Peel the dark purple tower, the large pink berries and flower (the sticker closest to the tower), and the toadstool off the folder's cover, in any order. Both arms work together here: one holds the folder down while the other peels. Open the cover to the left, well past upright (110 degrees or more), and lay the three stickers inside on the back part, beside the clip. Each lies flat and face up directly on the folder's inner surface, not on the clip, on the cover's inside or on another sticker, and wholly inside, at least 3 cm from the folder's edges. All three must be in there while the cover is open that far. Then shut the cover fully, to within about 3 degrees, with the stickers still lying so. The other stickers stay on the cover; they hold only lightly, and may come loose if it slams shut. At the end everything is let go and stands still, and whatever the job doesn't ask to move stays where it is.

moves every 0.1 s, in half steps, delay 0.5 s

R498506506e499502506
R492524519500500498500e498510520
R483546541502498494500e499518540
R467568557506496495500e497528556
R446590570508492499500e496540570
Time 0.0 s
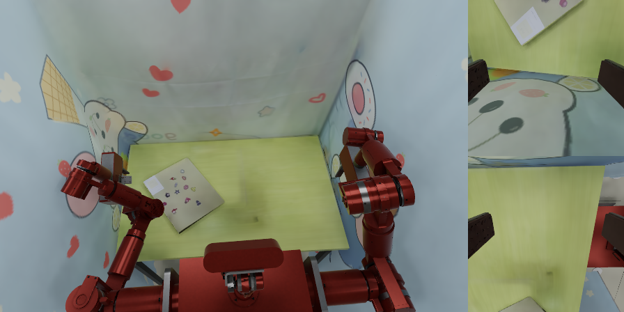C557 R597741372499600502506502400094e579632316 L394743374497596529509529405094e427726344

R420610574510492505500e497554584
R390624571509492511500e496566590
R358634560508494521500e496578592
R324638543509496531500e496590590
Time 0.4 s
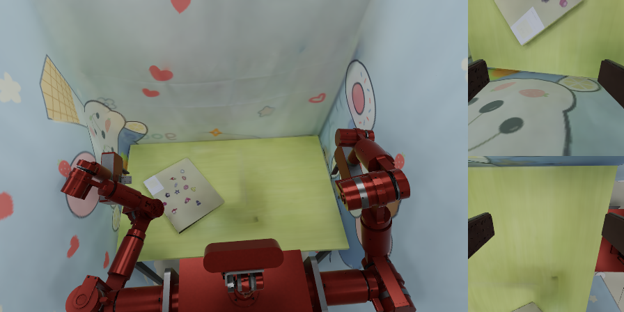C557 R594747379502600504508504400094e579635321 L394743374497596529509529405094e427726344

R300630519507500541500e495598582
R282612496502504548500e494606574
R277590475495510554500e495610564
R286560462493514556500e498608552
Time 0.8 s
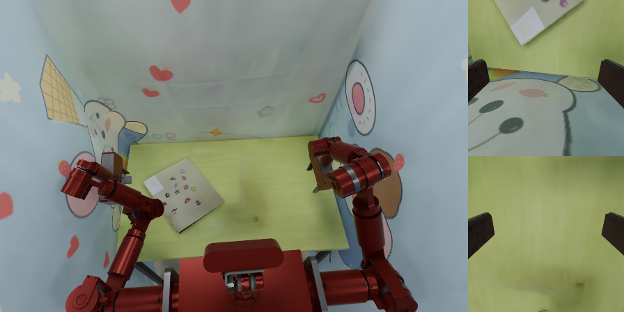C557 R570774398493599513513514402094e578649340 L394743374497596529509529405094e427726344

R301536453489518557500e499606540
R323512453485518555500e499600530
R355494462484520549500e500588522
R390488469485518541500e501572514
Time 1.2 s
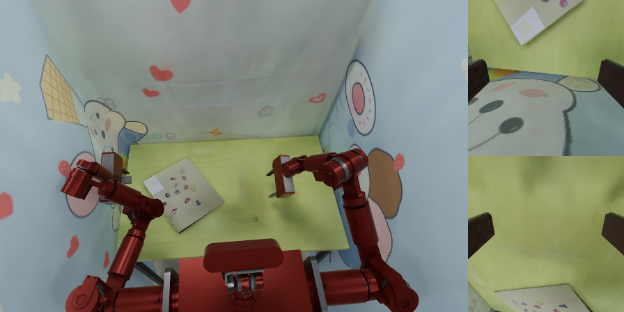C557 R524797400460590517504521402094e577670355 L394743374497596529509529405094e427726344

R424488478487516531500e499554508
R459494485493508517500e498532504
R487500491496502506500e500512502
R499502494
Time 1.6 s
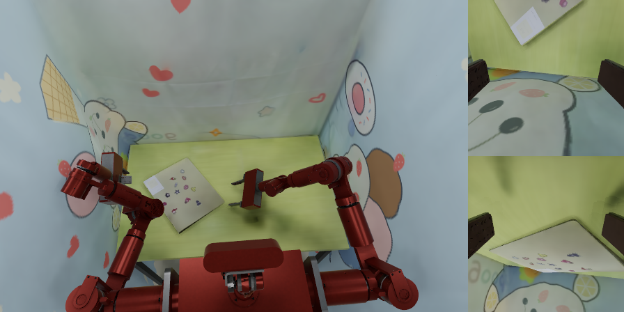C557 R489800393433572518486512402094e576688362 L394743374497596529509529405094e427726344

R500504496
R500504496
R501504494
R501504494
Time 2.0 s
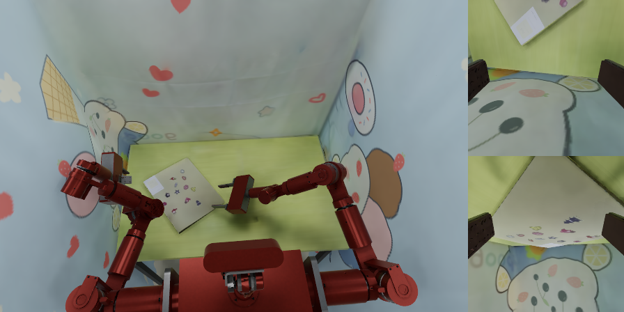C557 R475797389422559520476501403094e577698364 L394743374497596529509529405094e427726344

R500502496
hold
R500504500500502500460 L500500500500500500460
R500504500500500500460 L500500500500500500460
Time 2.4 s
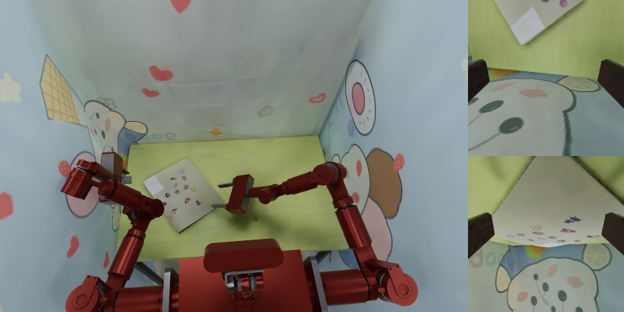C557 R475797390422559520476501403094e577698364 L394743374497596529509529405094e427726344

R498504498500500500460 L500500500500500500467
R500506498500500500460 L500500500500500500486
R500504500500500500460 L500500500500500500494
R500504500500500500477
R500504500500500500492 Le510494499
R498506498 Le512494499
